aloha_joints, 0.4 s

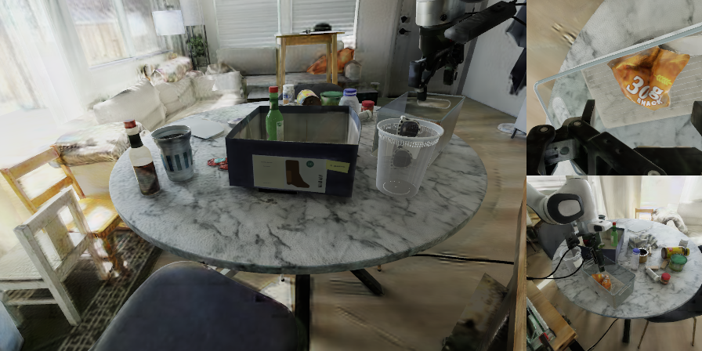R joints -13 -6 -13 -146 -28 139 19, 384 -237 160, -10 -27 -96, 39 87 -29, 88. Camera 245 569 339, 59 -64 -49, -76 -65 -6
[-0.226, -0.112, -0.223, -2.548, -0.481, 2.424, 0.326, 1.00]

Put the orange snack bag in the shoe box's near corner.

[-0.251, 0.069, -0.233, -2.537, -0.529, 2.587, 0.379, 1.00]
